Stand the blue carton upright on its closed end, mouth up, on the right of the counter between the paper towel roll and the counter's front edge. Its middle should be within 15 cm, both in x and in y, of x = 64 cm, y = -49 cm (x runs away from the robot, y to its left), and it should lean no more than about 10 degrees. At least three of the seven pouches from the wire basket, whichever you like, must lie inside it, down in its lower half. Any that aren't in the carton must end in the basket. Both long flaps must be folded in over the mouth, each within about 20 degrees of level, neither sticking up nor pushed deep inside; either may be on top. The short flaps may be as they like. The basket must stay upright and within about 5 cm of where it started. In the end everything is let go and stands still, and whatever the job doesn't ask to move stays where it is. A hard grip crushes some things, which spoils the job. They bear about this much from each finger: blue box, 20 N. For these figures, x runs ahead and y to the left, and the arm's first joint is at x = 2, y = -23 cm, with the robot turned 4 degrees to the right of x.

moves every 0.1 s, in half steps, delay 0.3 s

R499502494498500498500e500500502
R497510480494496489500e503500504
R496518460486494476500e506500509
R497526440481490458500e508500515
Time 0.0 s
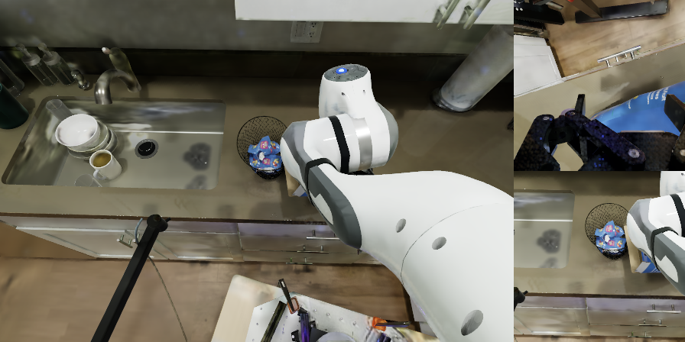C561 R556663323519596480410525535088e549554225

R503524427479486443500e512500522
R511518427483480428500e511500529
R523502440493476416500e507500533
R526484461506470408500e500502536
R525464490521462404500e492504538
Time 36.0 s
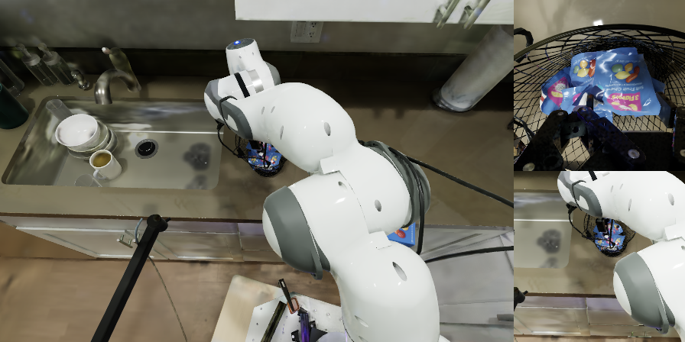C561 R510692378518596480530514594070e532584284

hold
hold
hold
hold
R500500498500502500474
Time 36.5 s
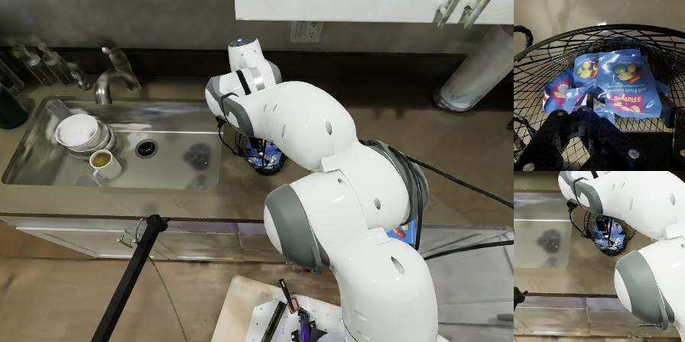C561 R509692378516596478529517594070e532586285

R500500498500502500474
R500500498500500500477
R502500498502500498487
R502502498502500498488
R502502498502500498488
R502502498502500498488
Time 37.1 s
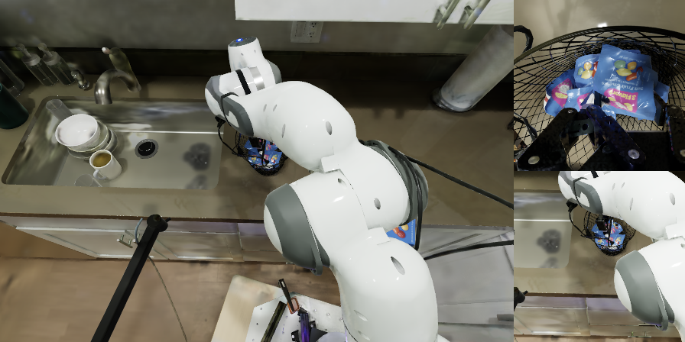C561 R509692378516596478529517594056e532586285

hold
hold
hold
hold
hold
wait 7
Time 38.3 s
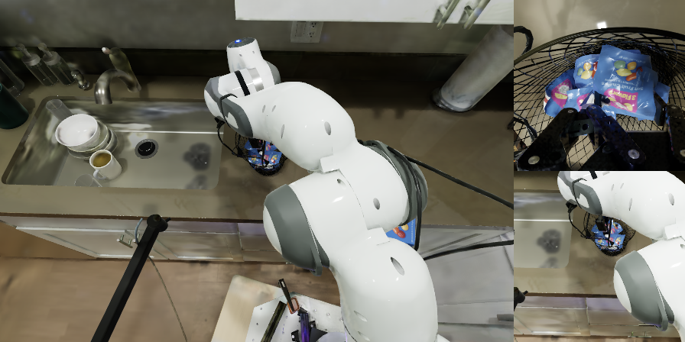C561 R509692378517596478529516594056e532586285

hold
hold
R502492502514500500490
R502484502531500501490
R501462504536500500490
R498440500535500501490
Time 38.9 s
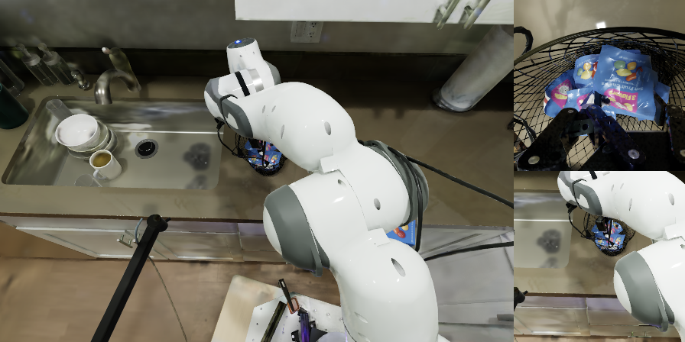C561 R509692378517596479529515594056e532584284

R505416493527500504490
R513400490520500509490
R523390482510498513490
R533386477504498514490
R541402467496480511490
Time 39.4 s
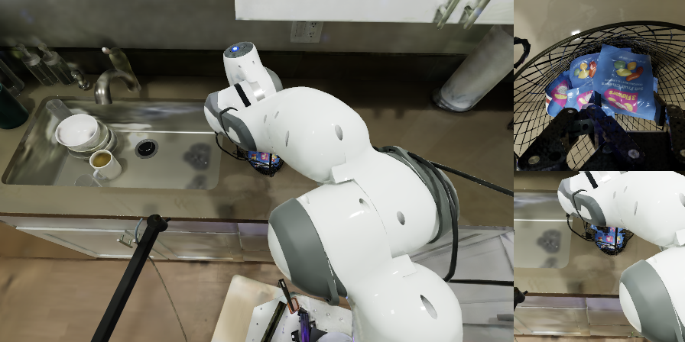C561 R508686379516599497529498596056e534575276

R549418454487464508490
R557442440482454503490
R562460431481450497490
R548474444485460496490
R553478441491460491490
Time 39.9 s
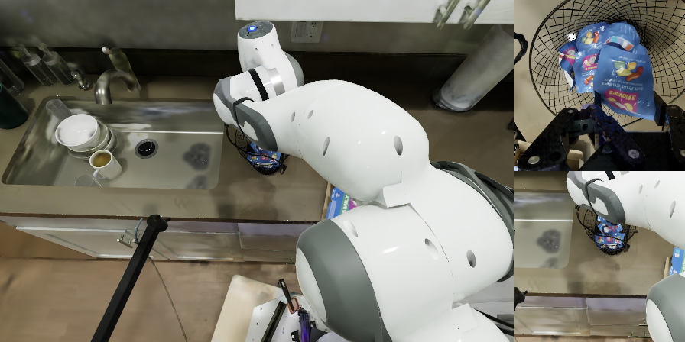C561 R517669374513599500518497598056e541566265

R559478440494456489490
R553478449496462490490
R559476448498460490490
R563474450502456488490
R554476459502462489490
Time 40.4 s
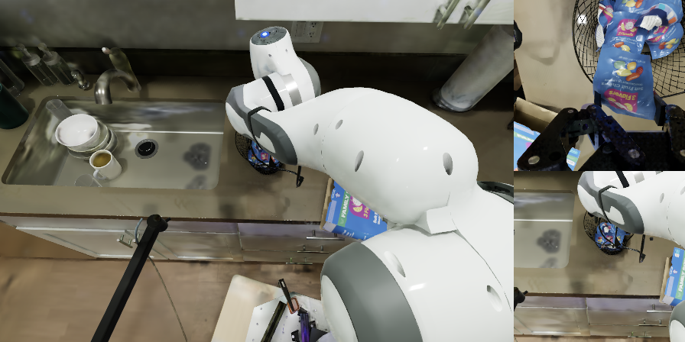C561 R525668364518598497496504600056e545561258

R558478454502460489490
R563476452500456488490
R557478461500462490490
R559476460500462490490
R557474463500462488490
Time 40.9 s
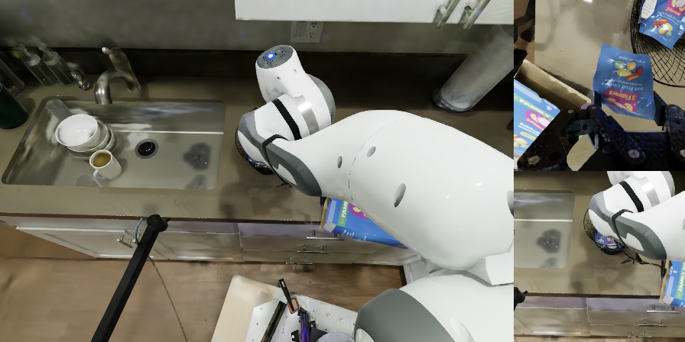C561 R535668354526596501475506597056e549557247

R557474465500464488490
R543476477501472492490
R538476484501476494490
R535474490501478494490
R534476495501480494490
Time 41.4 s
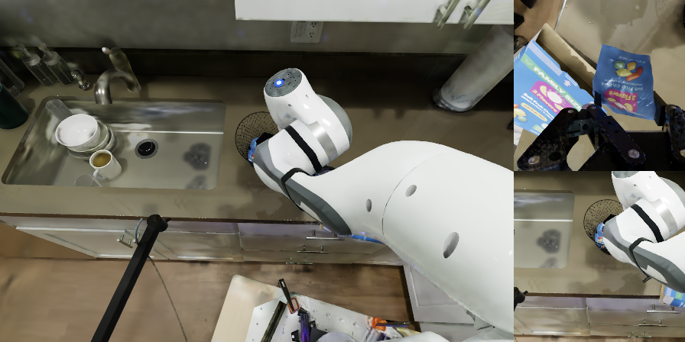C561 R545667344534594506454511588056e554554237

R532476497501482494490
R530476499501484494490
R529474502501484494490
R527474504501486496490
R527474506501486496490
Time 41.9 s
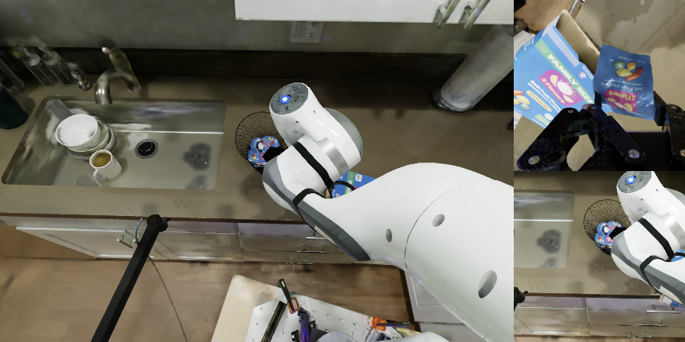C561 R549667340537593508446514583056e557554231

R526474508501488496490
R520476513485450492490
R517476516470414489490
R513476518457386486490
R509476519451374483490
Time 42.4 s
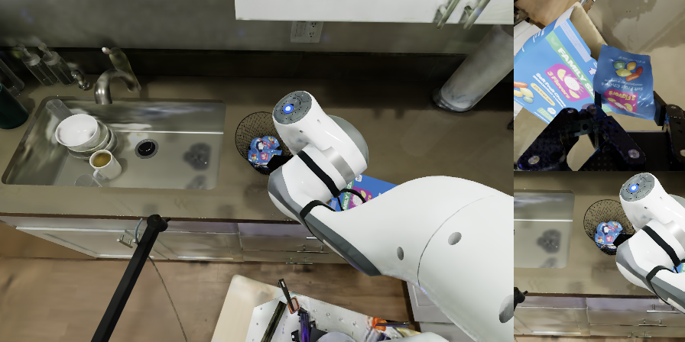C561 R552667337538592510441516579056e558553228

R505476519449368484490
R505474519447364482490
R505474519447364482490
R507474519447364482490
R507474519447364482490
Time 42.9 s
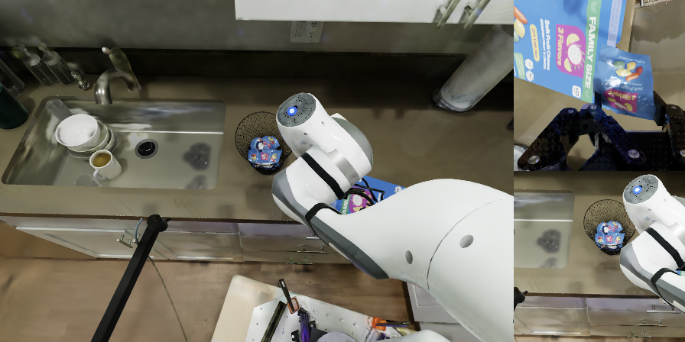C561 R553667337538592510408537515056e560553227

R507472519447364482490
R507472519447364482490
R507472519447364482490
R509470519463404486490
R509470519480444491490
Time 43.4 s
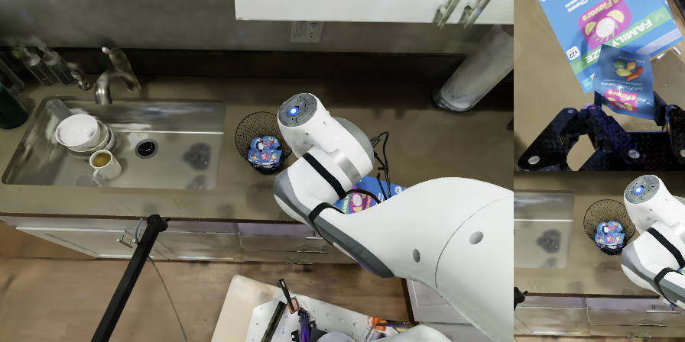C561 R553667337538592510444532424056e562554228

R509468519491474493490
R509468519497486494490
R511468519499492496490
R511468519499496496490
R511470517
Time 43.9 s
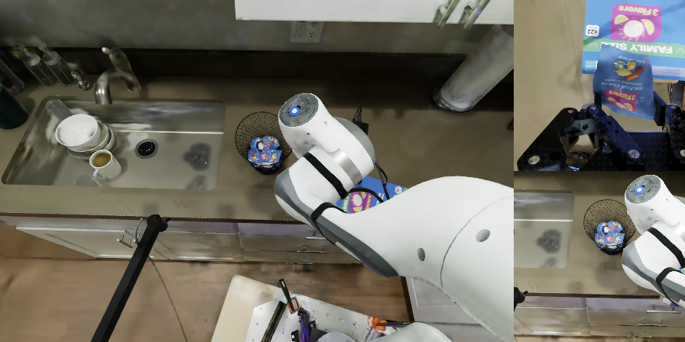C561 R552668337537592511480519404056e563554228

R506478515
R504488510
R501496504
hold
R500506500
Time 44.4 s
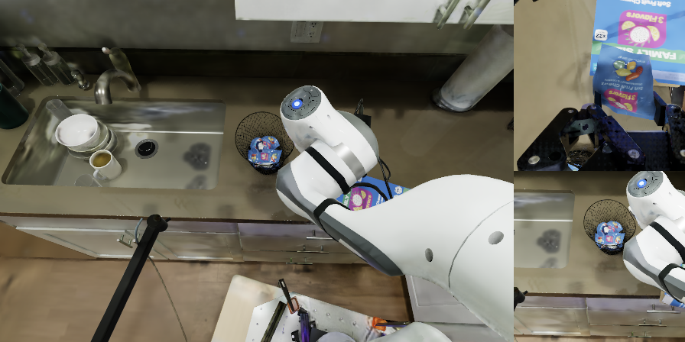C561 R554664339538592512482520404056e564554227

R500506502
R500506502
R498504502
R498504502
hold
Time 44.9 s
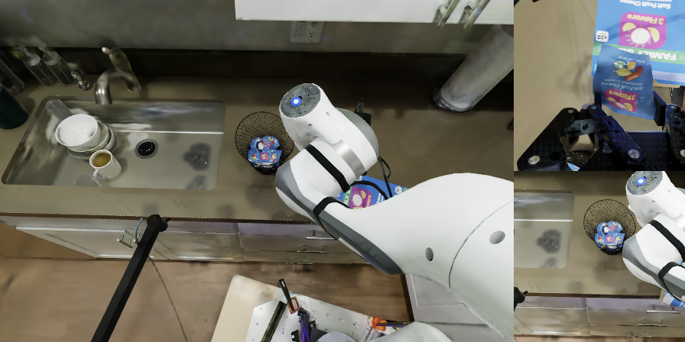C561 R554663339539592511482519404056e564554228

hold
hold
hold
hold
R476520500503500508490
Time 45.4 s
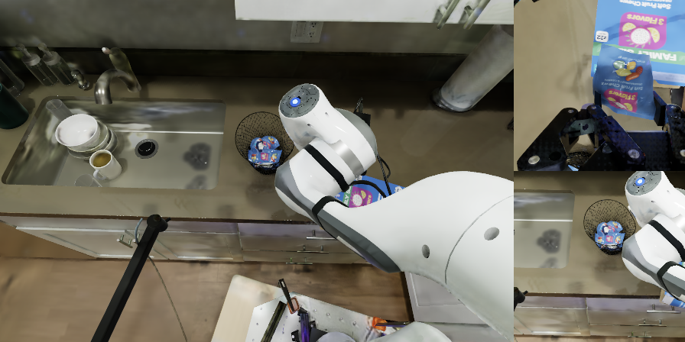C561 R554664339539591511482519404056e563554228

R453542497506502515490
R453544495506502515490
R444560491507504519490
R438570490508504523490
R452556489505504519490
R458560490503504518490
R465564495505504517490
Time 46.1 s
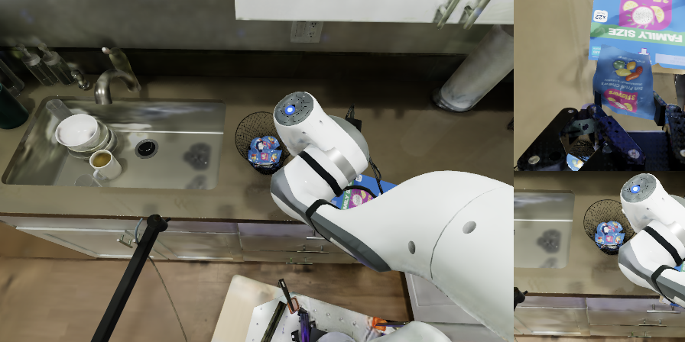C561 R547669340534593514481521404056e562554230

R472574504504504514490
R483580509502504512490
R490584512501504508490
R494584515501504506490
R511572506501504506490
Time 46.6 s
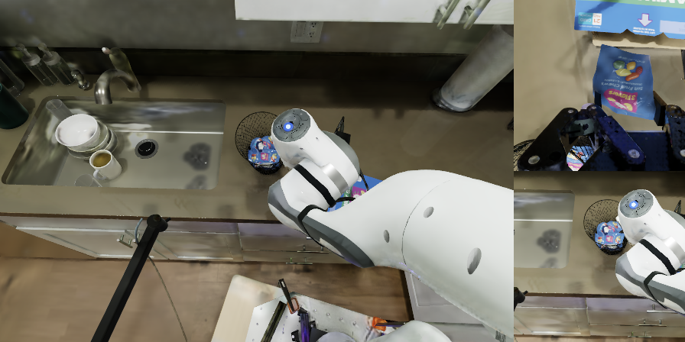C561 R541679341527595516479522405056e558554235

R526558498
R539536492
R546520487
R548512484
R546510483
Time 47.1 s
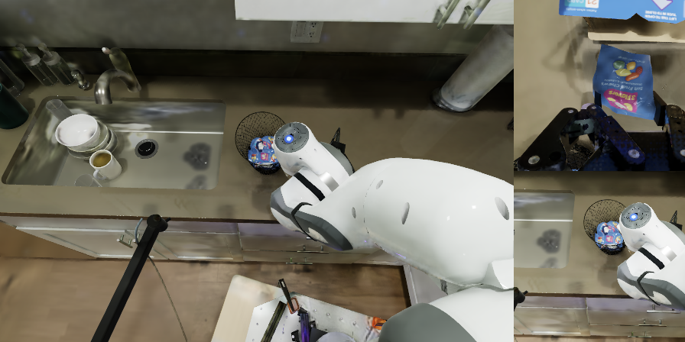C561 R543693342526595516478522405056e553556245

R536508482
R530506485
R524502486
R522500488
R519500489
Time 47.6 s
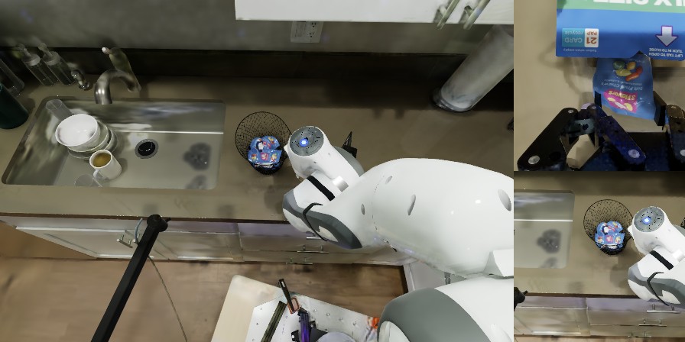C561 R551695342526595515476522405056e553556246

R519500489
R520502489
R521504491
R517504489
R511502490
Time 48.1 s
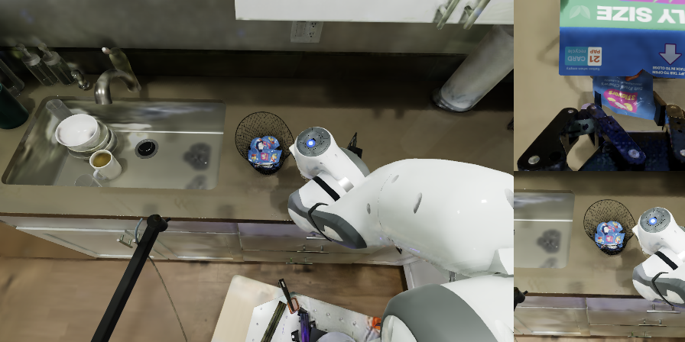C561 R554695342526595515476522405055e554556246

R506502489
R504502489
R504502489501496504514
R504502489501496504513
R505500491501496504513
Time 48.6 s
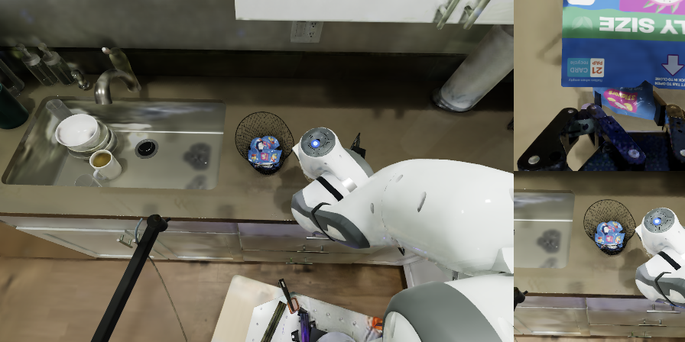C561 R555696342526595515476522405055e555556246

R501498492500498502505
R499496494
R495494497
R496496499
hold
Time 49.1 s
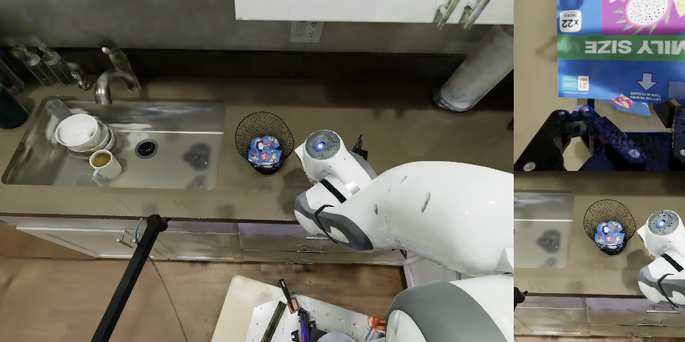C561 R556696341524596516477521405068e555556246

hold
hold
hold
hold
hold
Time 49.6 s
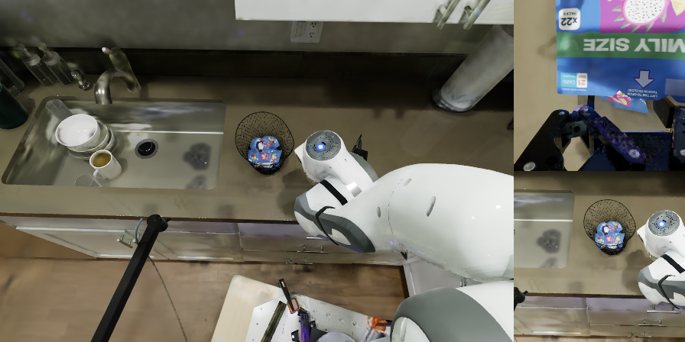C561 R556696340524596516477522405068e556556244

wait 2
R486482500
R469464499
R459434498496502503516
R453410499495502507516
R451390500492512515514
R449380500491520520500
R438392516489526522500
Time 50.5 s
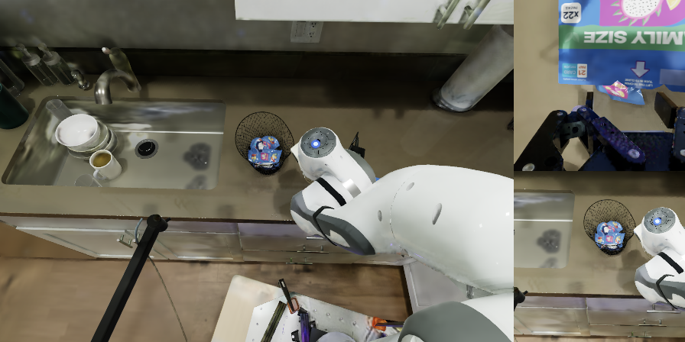C561 R552690340524596515478521405081e557555241

R426408534489528522500
R419436553491526520500
R418458568490526516500
R426476568489522510500
R423490575491524507500
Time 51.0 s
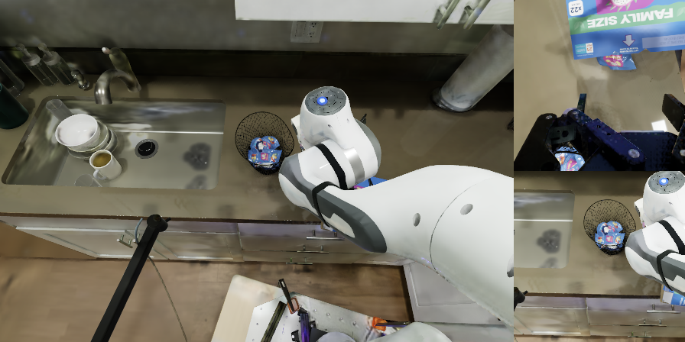C561 R543670343514599509462514409085e560554234

R419496578491528506500
R424498571493526505500
R420502573492528503500
R417506574494528503500
R423510565494526503500
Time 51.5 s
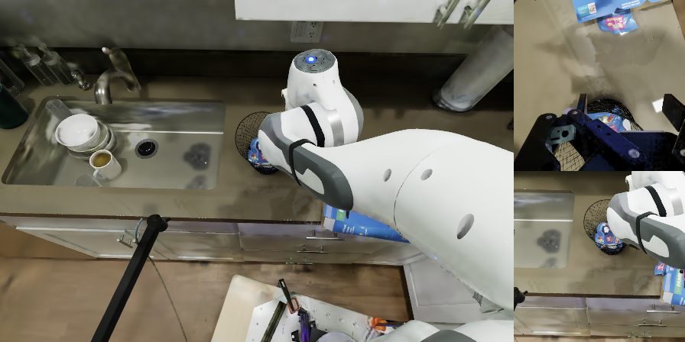C561 R532666354508600504449508414085e554556242

R419518565496526503500
R421522561496526503500
R424524557498526500500
R440520544498520500500
R447518537498518500500
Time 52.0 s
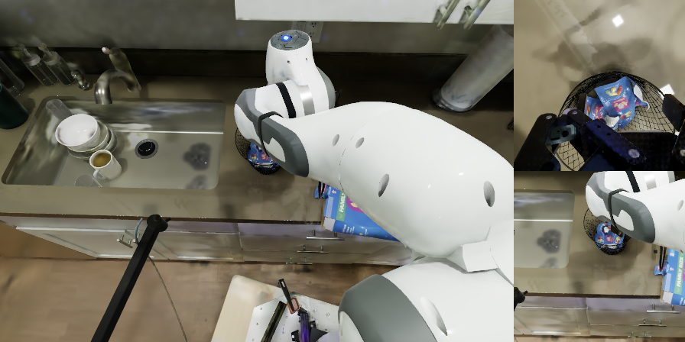C561 R522666363507600502439506421085e546559252

R450516532498516500500
R452514530498516502500
R454514528498514502500
R457514523498512500500
R461514520496512501500
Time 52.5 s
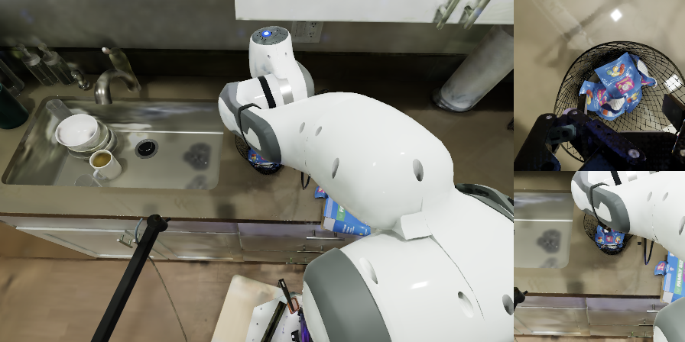C561 R514669369507600502432506427085e540562258

R462514518496512501500
R462514518498512502500
R463514520498510502500
R466512516498508502500
R472508513498506500500
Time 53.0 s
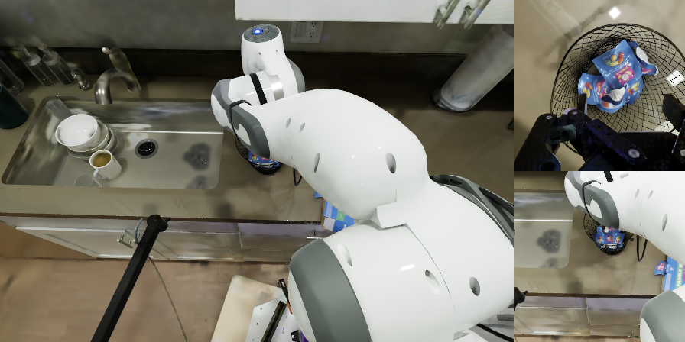C561 R511670372507600501428506430085e537564261

R475508508498506500500
R477506506498506500500
R479506505498506502500
R479506505
R481506505
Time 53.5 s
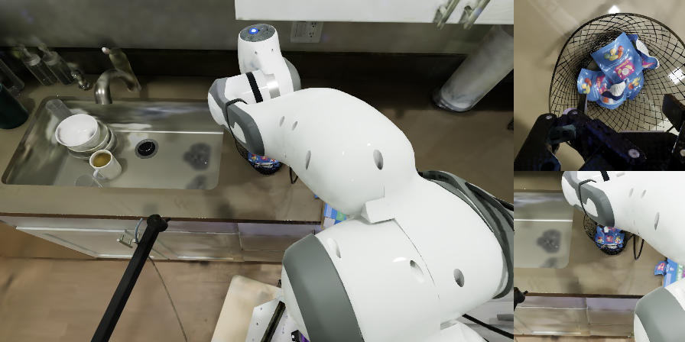C561 R509671373507600501427506432085e536566263

R489506506
R497504505
R503500504
R504498501
R504496499
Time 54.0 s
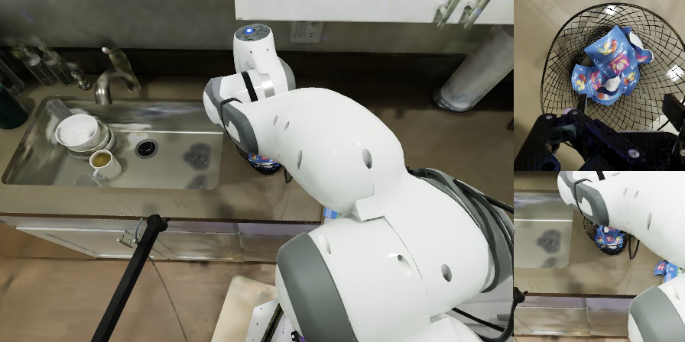C561 R506672374506600500426505433085e534567264

R502498498
hold
R499500496
R499500496
R501500496
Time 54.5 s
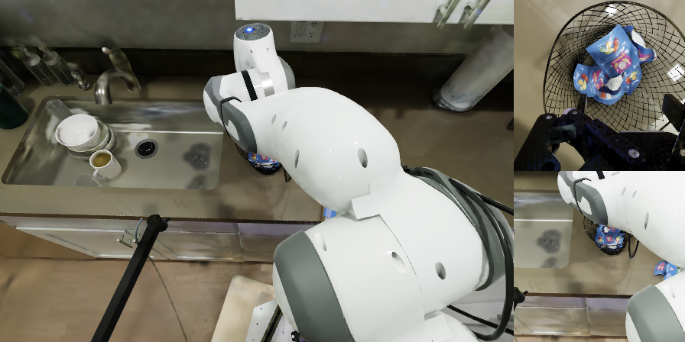C561 R506672374506600500425505434085e533568265

hold
R501500496
R500518502495492497500
R499538508491484495500
R499556516491478493500
R496568527495474493500
R495572533493472493500
R494572537491472493500
R496570539487474496500
R498564537483478497500
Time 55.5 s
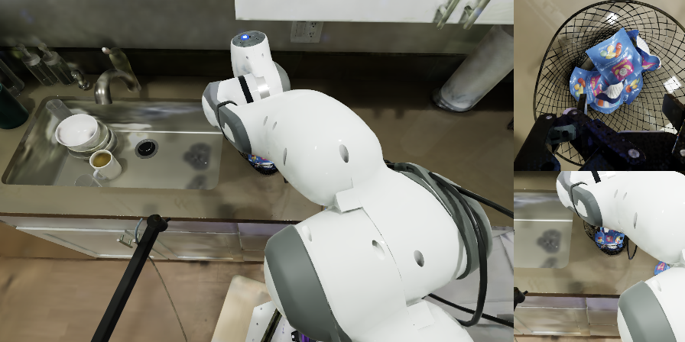C561 R507678374510599496432504427085e531570268

R499548531486484498500
R498542527490490500500
R497536521494494501500
R498532514496496503500
R498528511
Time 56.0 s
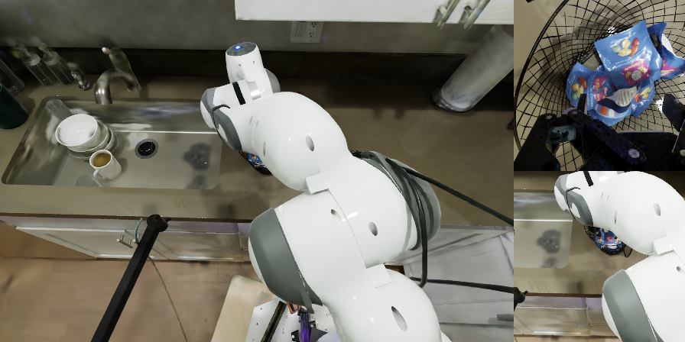C561 R507690377515598490442500419085e527578275

R500526510
R498522512
R498524512
R498526512501496504500
R498526512501496506500
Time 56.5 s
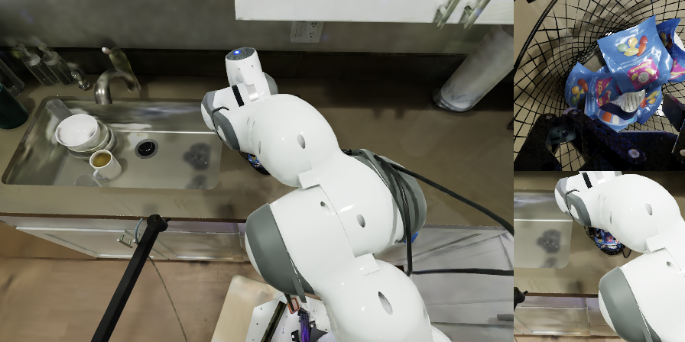C561 R507694377516598488442499419085e526581278

R496522515503496506500
R496518515503496506500
R494514515503498506500
R494512515503498506500
R494512515503498506500
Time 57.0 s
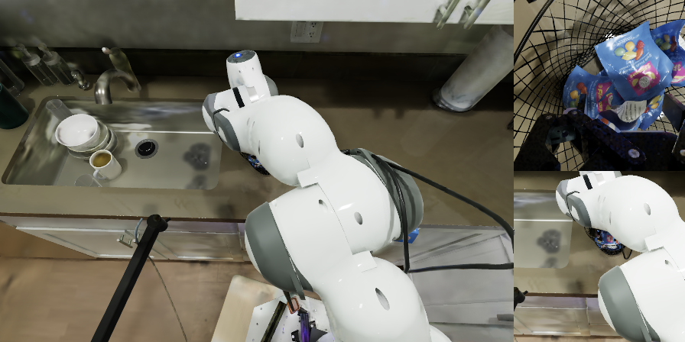C561 R508696376516598487442499418085e526581279

R496512513
R498508511
R497504507
R499500504
hold
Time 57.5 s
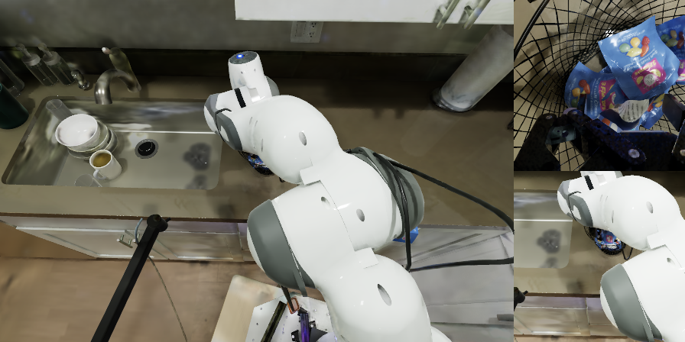C561 R507697377514598488443498418085e527582279

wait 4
R498500502
R495502505
R495502505
R496502503
R498502500500500500470
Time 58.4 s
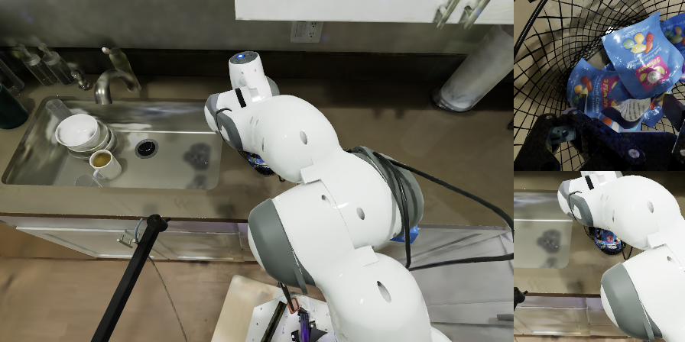C561 R507697378514598489443498418085e527582280

R500502498500500498470
R500502498500500498473
R501504494498500498483
R503506491498500498489
R503506491498500498489
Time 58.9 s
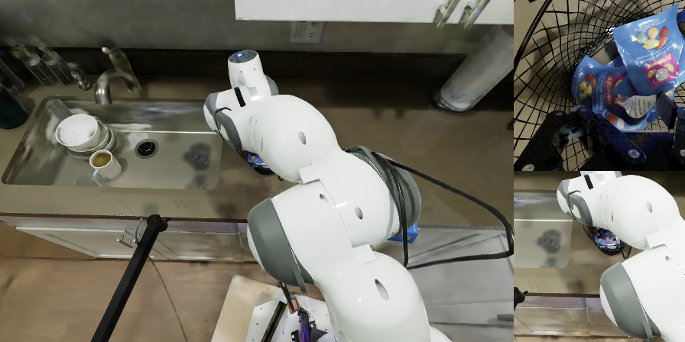C561 R506697380513599490443499418067e527583280

R503506491498500498489
R503506491
R503506491
R503504493
R503504493
R503504493
R503504493
R503504493
R503504495
R503504495
R503504495
R503504495
R503502495
R503502495
R503502495
R503502495
R501502496
R501502496
R509492494
R515482496
R516460498504500499490
R514436500508500499490
R518408501518500501490
R522382499527500504490
R525362494524502508490
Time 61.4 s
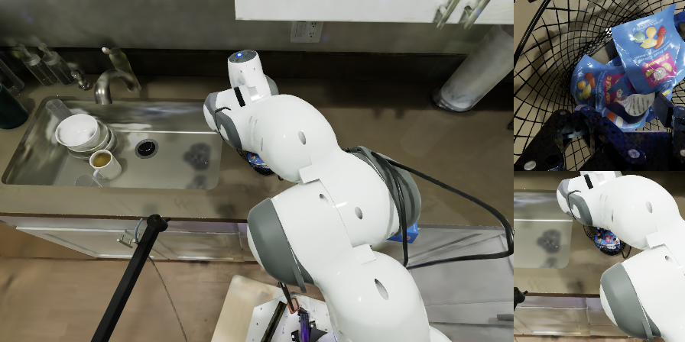C561 R506697379514598489443499418066e528581279

R528356485518502511490
R534366474511518508490
R543380465505534505490
R553404449502548498490
R557422440503554491490
